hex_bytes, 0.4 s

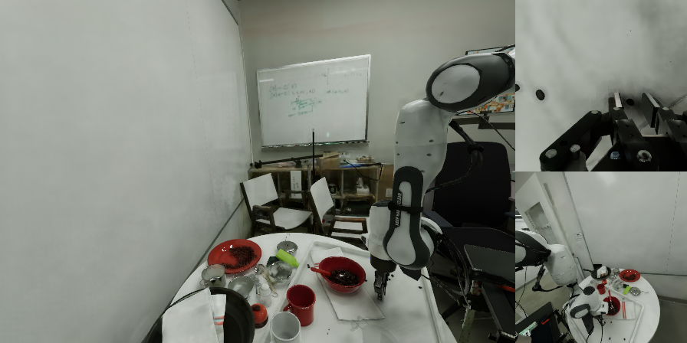R 382 615 593, 1 100 0, -65 0 -76, 25. Camera 632, -2 24 97, 100 8 0

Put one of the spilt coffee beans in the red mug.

8037FD7C97FB804800FEF
